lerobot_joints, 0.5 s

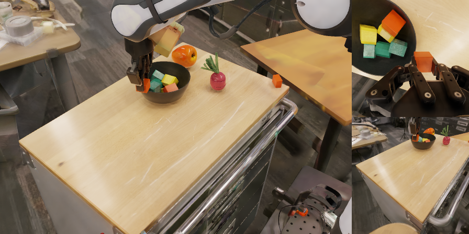R joints 1 19 -3 -103 0 124 -25, 644 -20 98, 2 -3 -100, -40 92 -4, 32. Camera 56 544 686, 48 -58 -66, -77 -64 0
{"j1.pos": 0.8, "j2.pos": 19.4, "j3.pos": -2.6, "j4.pos": -103.2, "j5.pos": -0.5, "j6.pos": 124.0, "j7.pos": -24.7, "grip.pos": 36}

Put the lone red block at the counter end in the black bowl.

{"j1.pos": -3.4, "j2.pos": 28.0, "j3.pos": -3.0, "j4.pos": -88.3, "j5.pos": 2.5, "j6.pos": 116.2, "j7.pos": -29.8, "grip.pos": 0}
